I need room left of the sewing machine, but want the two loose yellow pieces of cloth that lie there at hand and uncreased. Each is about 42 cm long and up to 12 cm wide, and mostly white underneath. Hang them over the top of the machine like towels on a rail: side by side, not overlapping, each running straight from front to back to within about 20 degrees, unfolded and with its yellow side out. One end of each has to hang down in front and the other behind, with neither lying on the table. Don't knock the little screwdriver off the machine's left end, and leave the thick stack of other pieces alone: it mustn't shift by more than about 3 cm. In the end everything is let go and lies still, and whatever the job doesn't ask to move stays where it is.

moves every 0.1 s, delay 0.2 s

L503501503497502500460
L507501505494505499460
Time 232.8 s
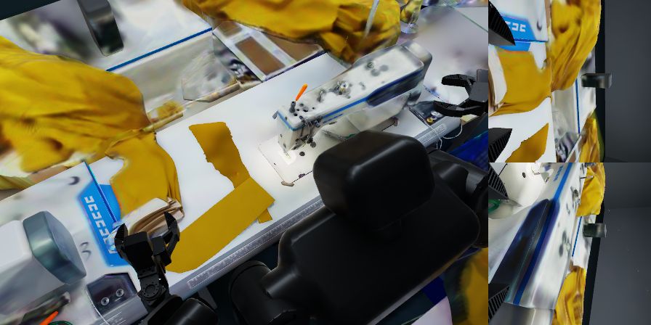C559 R634709441416527547548495588095e653725340 L436715345472528592595498530095e506734243

L512499510491508499460
L514499512488510500462e439490503
L515498514487511500478e432486509
L513499512486511500488
L512498513487511500500
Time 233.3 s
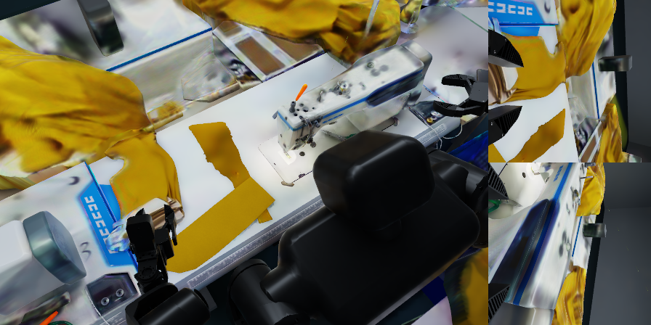C559 R634709441416527547548495588095e653725340 L444718350487547587599498516042e486729244

L511499513487510500500
L512502512485510499500e435442501
L514502513484511499500e438431503
L513502513484511500500
L513504511484510501500
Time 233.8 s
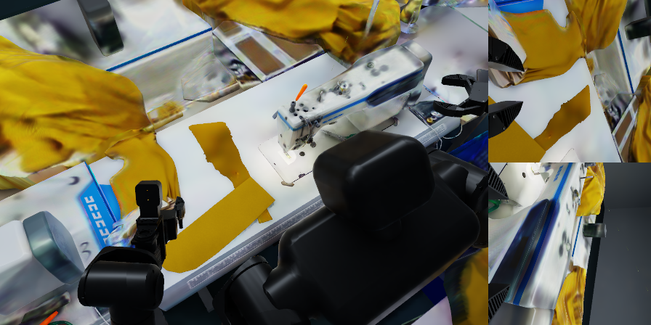C559 R634709441416527547548495588095e653725340 L452718357504567574600499496039e455704247

L513505511485509502500
L508504508487507502500e492353503
L503506502489505502500e505379513
L511511506486508504500e509405542
L517512509484510504500
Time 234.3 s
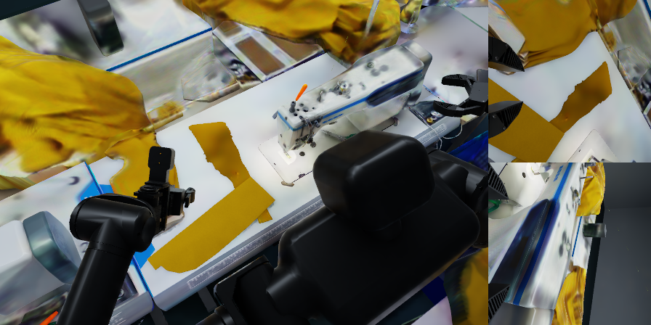C559 R634709441416527547548495588095e653725340 L458718363512581557598498481039e441654253

L517510513486511505500
L516511513487511505500
L517514514487511505500
L517516515488511506500
L518520515489513506500
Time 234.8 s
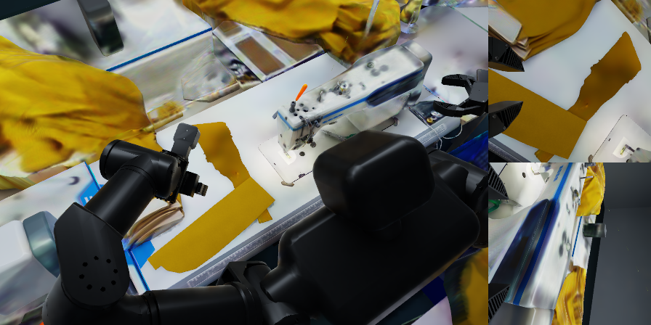C559 R634709441416527547548495588095e653725340 L467724368513594531593499463039e448624280

L519523515489514506500
L518527514491513506500
L517529514493513506500
L512521509495509503500
L511517508496507502500
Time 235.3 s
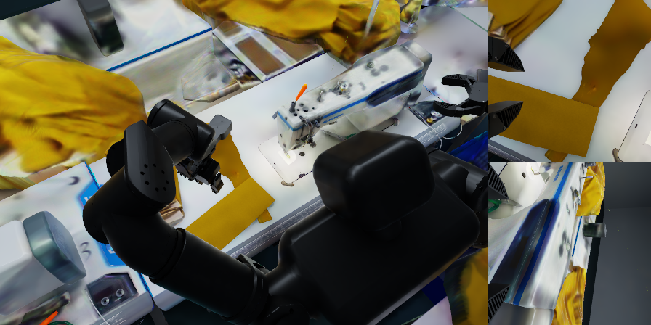C559 R634709441416527547548495588095e653725340 L476736375507599511581501442039e457620308

L509517509497507503500
L511517508496507503500
L508514507497505502500e501515518
L505511506498504502500e496516511
L506509504499503501500
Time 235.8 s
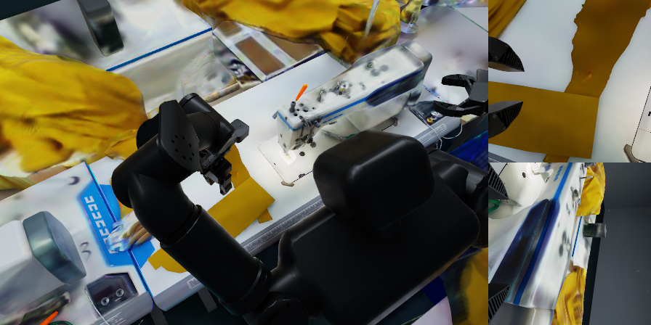C559 R634709441416527547548495588095e653725340 L480744378503600504574500433039e462624320

L505507504499503501500
L504506503499503501500
L503505503e497510505
L503505503499502500500e495512505
L504505503499502500500
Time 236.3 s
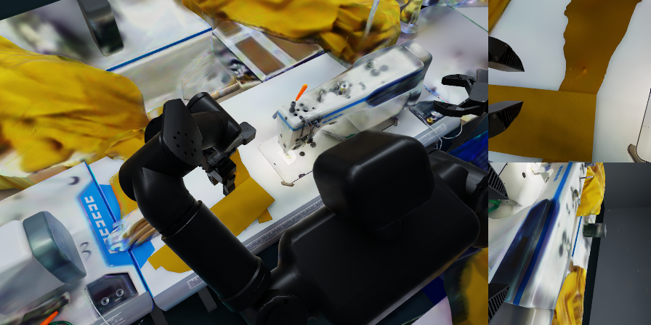C559 R634709441416527547548495588095e653725340 L482749380500600501570501429039e463629325

L504504503499502501500
L502502502
Le496505500
Le495505498
hold
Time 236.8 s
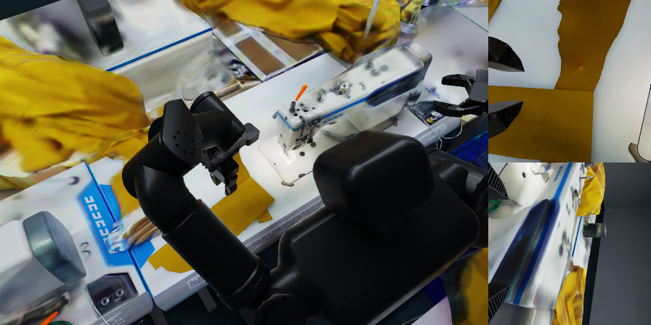C559 R634709441416527547548495588095e653725340 L483750380499600500568500427039e462632327

hold
hold
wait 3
L501502501500500500488
L502504502500500499488
L503505502500501499491
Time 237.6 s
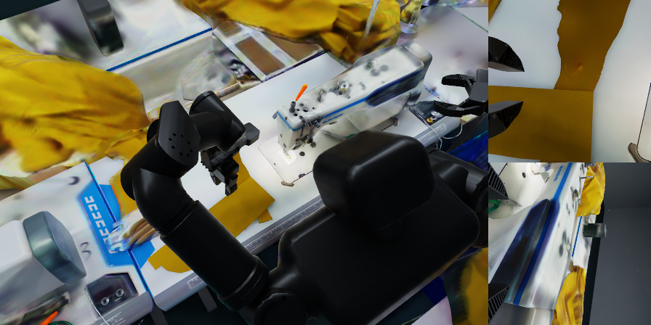C559 R634709441416527547548495588095e653725340 L483750381500600500569500427036e461634328

L504506502
L504505502e495512503
L503505502e494514502
L505506502
L504506502
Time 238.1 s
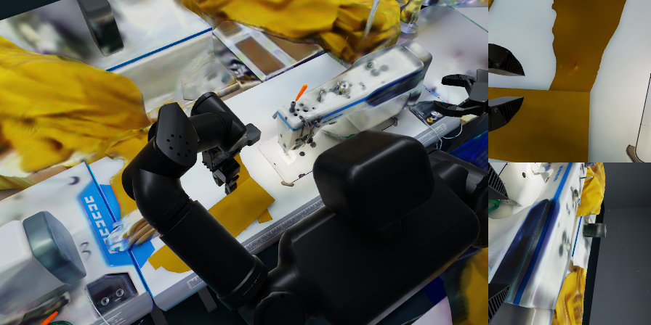C559 R634709441416527547548495588095e653725340 L484753382500600500568500427028e461637329

L503505502
L503504502
L504505502500501500500e496511502
L504506502e495513502
L505506502
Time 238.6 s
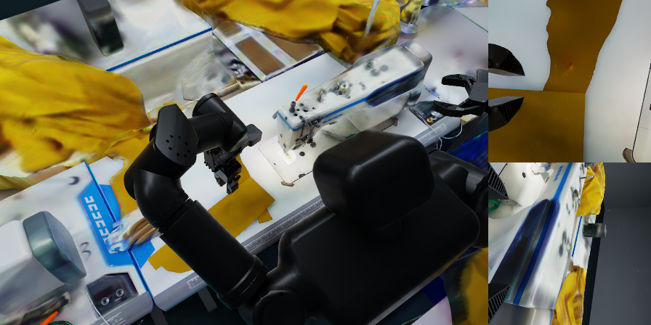C559 R634709441416527547548495588095e653725340 L485755384500600500567501426028e460640330

L504505502
L503505502500501500500
L503506500
L502506500e495512501
L501507499e494513500
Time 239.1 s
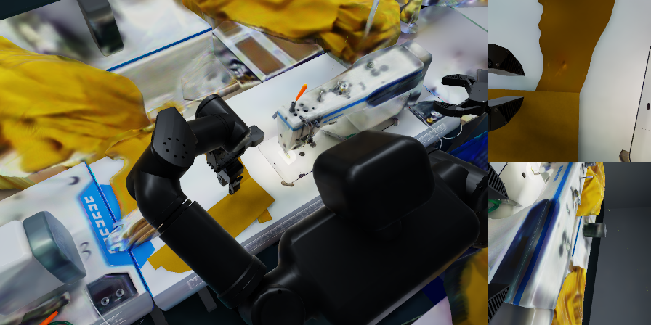C559 R634709441416527547548495588095e653725340 L487758385500600501567500426028e459644332

L502507499
L501507499
L500507500
L500507500
L500507499
